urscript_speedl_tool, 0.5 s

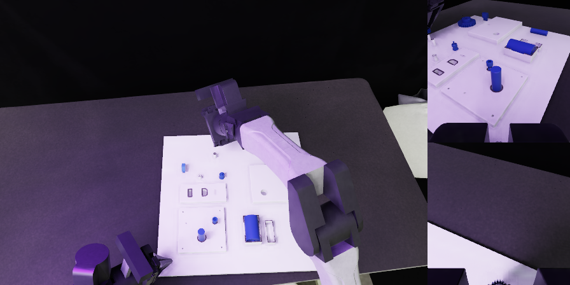R 10 768 543, -29 75 59, 91 1 42, 18. L -107 798 223, 75 38 54, 58 2 -81, 0. Camera 814, 0 82 57, 100 0 0

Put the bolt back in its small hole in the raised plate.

speedl(in_tool([0.003, 0.000, 0.000, 0.00, 0.00, 0.00]), a=5) # right
rq_move(241) # right
speedl(in_tool([0.000, 0.000, 0.000, 0.00, 0.00, 0.00]), a=5) # left
rq_move(255) # left
